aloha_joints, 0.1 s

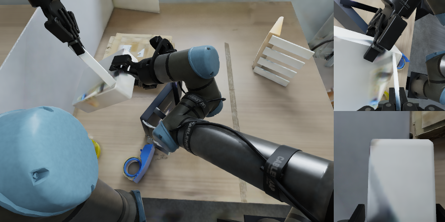R joints -37 -105 -111 4 109 70, 456 219 299, 24 83 -51, 0 -53 -85, 87. L joints -69 -98 -63 -136 82 98, 432 291 437, -38 -31 -87, -87 -20 45, 7. Camera 78 20 791, 46 7 -89, 7 -100 -4
[-1.196, -1.714, -1.095, -2.377, 1.438, 1.704, 0.08, -0.650, -1.826, -1.940, 0.066, 1.907, 1.227, 0.99]

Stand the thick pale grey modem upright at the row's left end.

[-1.196, -1.714, -1.095, -2.377, 1.438, 1.704, 0.00, -0.654, -1.807, -1.946, 0.042, 1.907, 1.219, 1.00]
